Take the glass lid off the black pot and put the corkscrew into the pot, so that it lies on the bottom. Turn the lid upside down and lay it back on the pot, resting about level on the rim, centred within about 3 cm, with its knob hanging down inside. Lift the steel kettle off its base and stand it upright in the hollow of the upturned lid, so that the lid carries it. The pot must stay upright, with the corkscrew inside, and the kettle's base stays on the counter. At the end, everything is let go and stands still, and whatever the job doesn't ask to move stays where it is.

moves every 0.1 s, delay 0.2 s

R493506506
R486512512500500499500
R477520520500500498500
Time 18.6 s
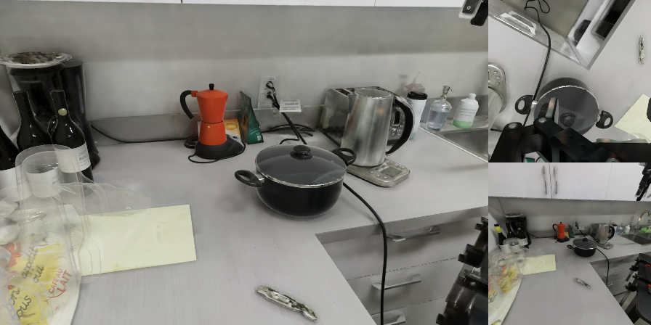C528 R597510397483599497431486429087e688448312

R470526526500499497500
R469527528500499497500
R467526530500499496500
R466524532501499496500
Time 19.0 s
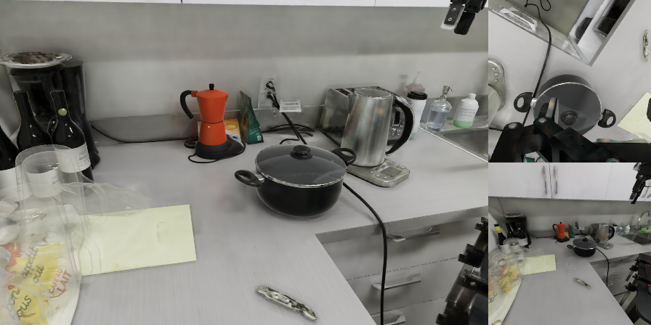C528 R591517402484599497431487429087e683445317

R464522533501499496500
R472515526
R471516527
R470517529501499497500
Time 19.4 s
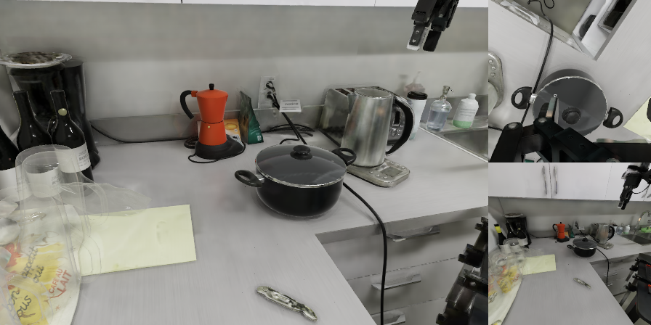C528 R582525409488599497431489428087e674441325

R467520531
R473515525
R471518527500499497500
R469519529
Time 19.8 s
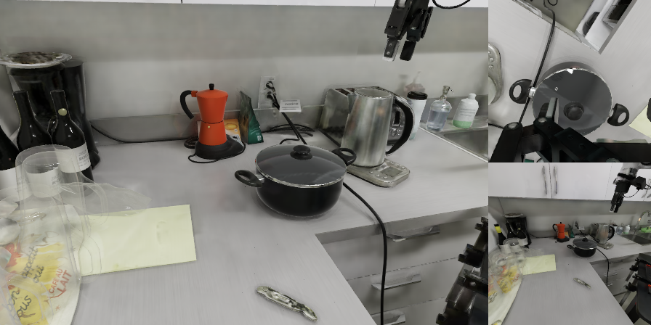C528 R575531416490599498431491428087e664439333

R465521532501499497500
R471516526
R470519526
R469520528501499498500
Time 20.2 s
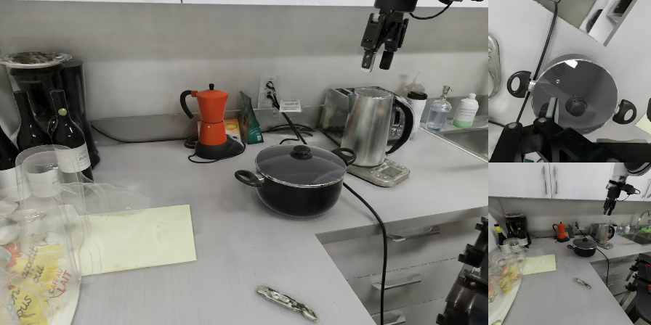C528 R568537422492600498431493428087e655438341

R466522531501499498500
R471517525
R470520526501500498500
R469522527501500498500
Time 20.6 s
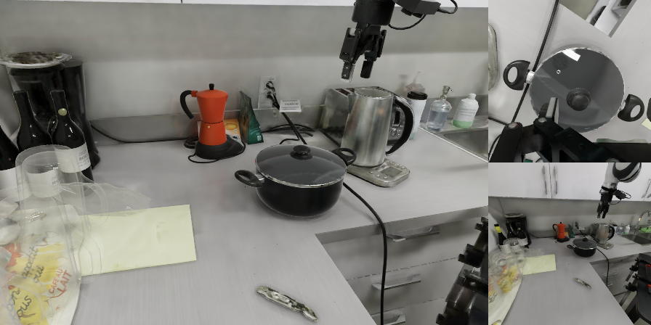C528 R562544428494600499432495427087e646440348

R466525530501500497500
R472520525
R473521525
R474520524
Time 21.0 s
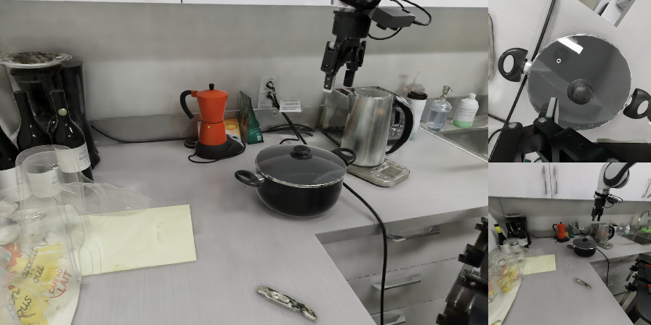C528 R555551434497600499432497427087e637443355

R475518523501500498500
R477516520
R480513517
R483510515
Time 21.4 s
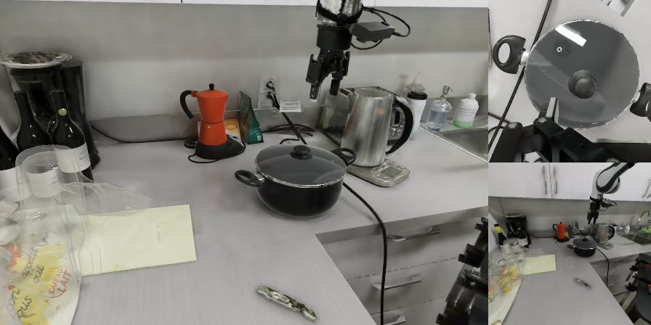C528 R549557439498600499432498426087e630447360

R485507514
R486505512
R487505511
R488505511501501500500
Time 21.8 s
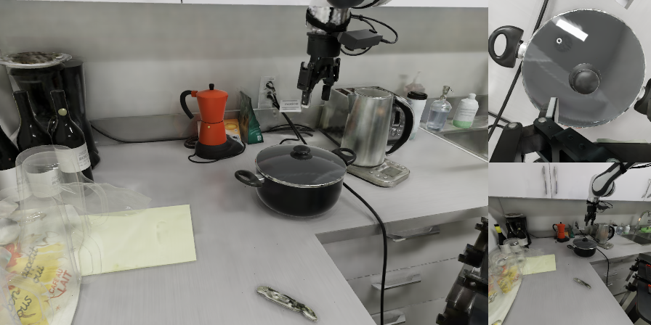C528 R547561441500600499433499426087e625450364

R488505510
R488504510
R490502508
R492500507
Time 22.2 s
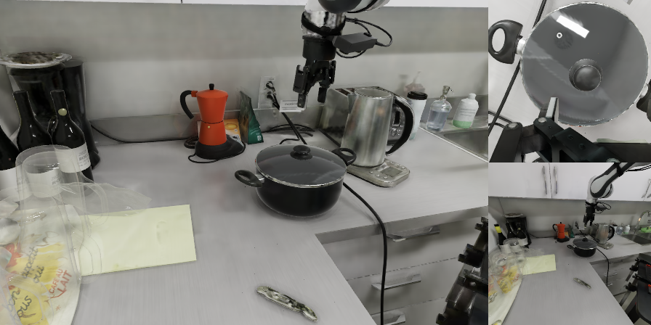C528 R545563443500600499433499426087e623451365

R493499506
R494498505
R494498505
R495498504
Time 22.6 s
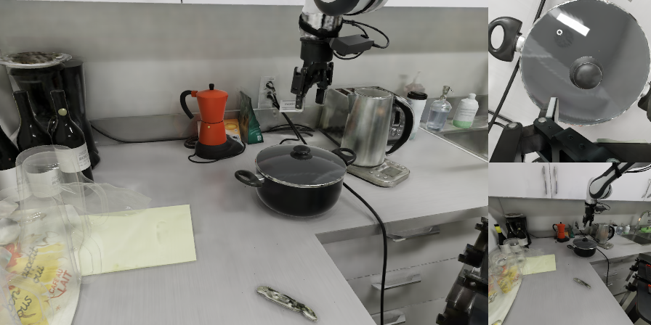C528 R544563444500600499433499426087e622452366

R496499502
R498500501
hold
hold
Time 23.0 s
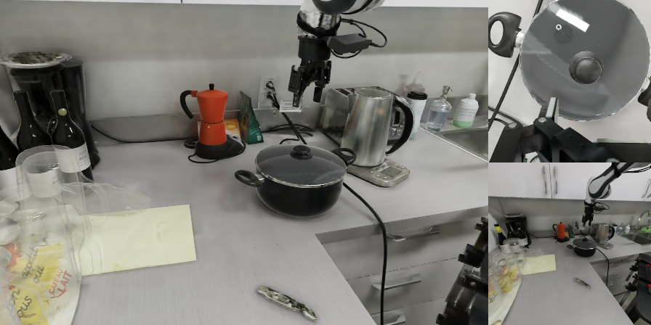C528 R542563445499600500432499427087e622453366

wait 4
R502510501
R503521502
R503536503500500499491
R503546503501500499491
R504546503500500500492
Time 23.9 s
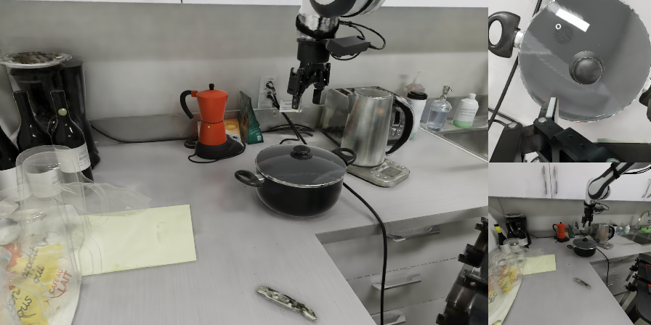C528 R543566445500600500432500427086e620454368

R504544502
R504539501
R503533500
R502522499
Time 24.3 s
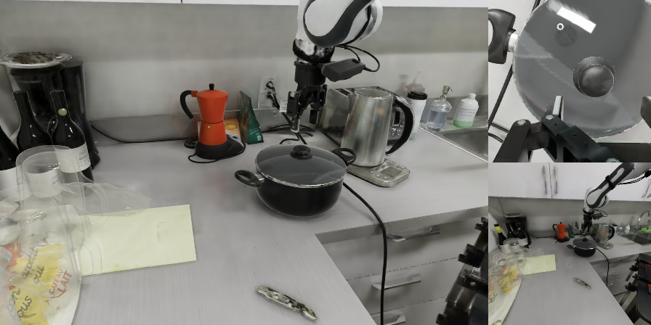C528 R543580446501600500431501427078e616458371

R501518498
R501515497
R501514497
R501513497
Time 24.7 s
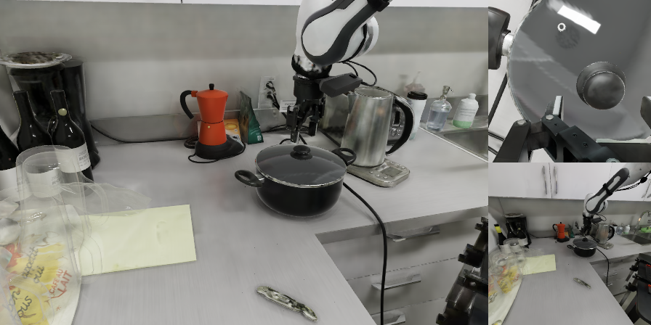C528 R543587447502600500431501427078e614461373

R502513497
R502510497
R502509497
R501509497
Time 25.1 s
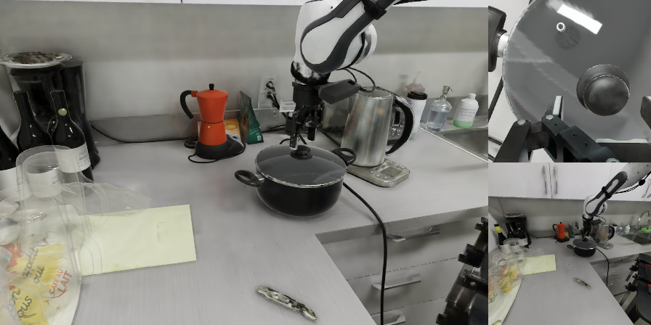C528 R543590447502600500431501427078e613463374

R501509497
R501507497
R501505497
R501503497
